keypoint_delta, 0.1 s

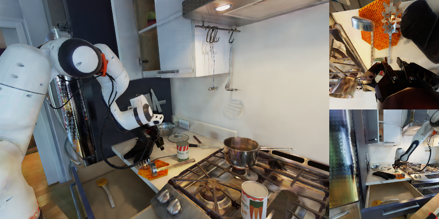R -63 448 885, 28 95 15, -50 1 86, 40. Camera 552, -2 24 97, 100 8 0

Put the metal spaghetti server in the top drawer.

R515517509477507493481507485
